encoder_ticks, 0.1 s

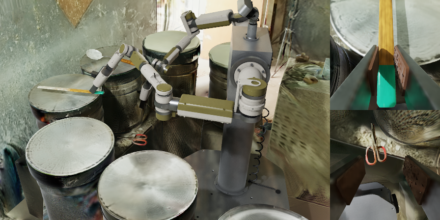R joints -24 62 -91 -128 -78 -104, 546 -248 716, 26 -9 -96, -15 -99 6, 51. L joints -1 97 -51 -61 69 -56, 744 22 960, 58 -6 -81, -12 -99 -1, 18. Camera 163 1613 1967, 11 -82 -56, -99 -13 0
1779,2755,1014,593,1157,869,51,2042,3147,1473,1356,2833,1410,18

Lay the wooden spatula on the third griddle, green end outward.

1710,2791,1090,546,1222,838,52,2056,3193,1554,1340,2786,1469,0
